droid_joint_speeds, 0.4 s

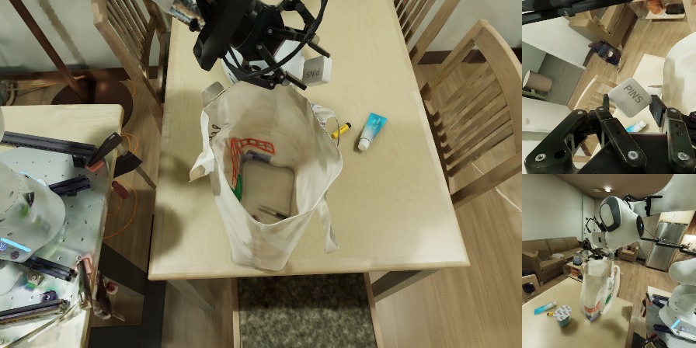R joints -72 -39 75 -122 -146 196 62, 581 105 439, 82 -22 -53, -57 -44 -70, 53. Camera 491 -294 876, 1 45 -89, 100 -3 0

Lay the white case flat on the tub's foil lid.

[-0.31, -0.15, 0.59, 0.42, -0.06, 0.02, -0.22, 0.85]
